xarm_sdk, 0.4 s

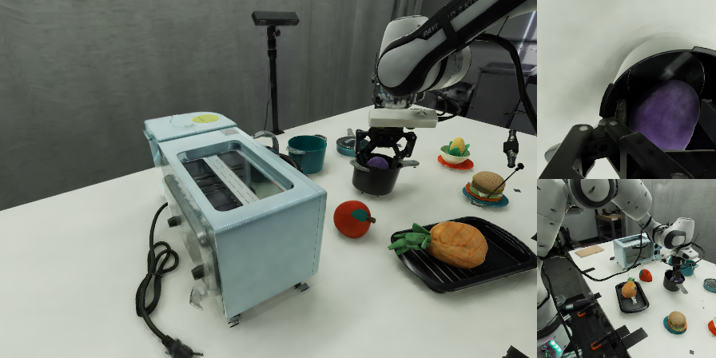R 662 -68 65, -2 2 -100, 72 70 0, 66. Camera 283 560 445, 70 -50 -52, -59 -81 -2
arm.set_servo_cartesian([661.8, -67.8, 64.7, -179.9, -1.5, 134.2])
arm.set_gripper_position(674)

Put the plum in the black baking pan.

arm.set_servo_cartesian([668.7, -69.6, 57.9, -179.8, 0.2, 133.1])
arm.set_gripper_position(226)
